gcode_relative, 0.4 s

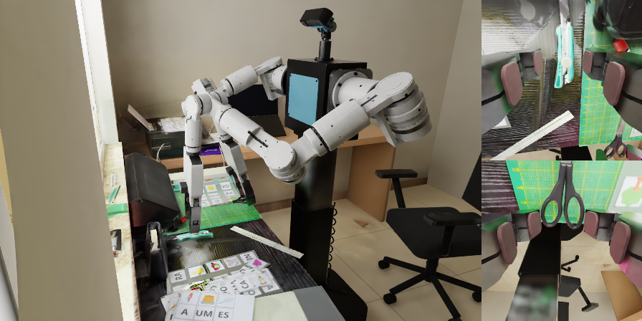R 277 -75 59, -30 0 -95, -2 -100 1, 63. L 547 60 67, 4 -10 -99, -7 -99 10, 74. Camera 752 1148 711, -32 -88 -34, -94 34 0

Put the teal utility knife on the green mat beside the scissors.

T1 G91 G1 X16.7 Y-41.3 Z-13.6 A0.2 B0.6 C-0.1 S62.0
T2 G91 G1 X-2.6 Y-7.6 Z-20.5 A4.5 B0.2 C-0.1 S75.8
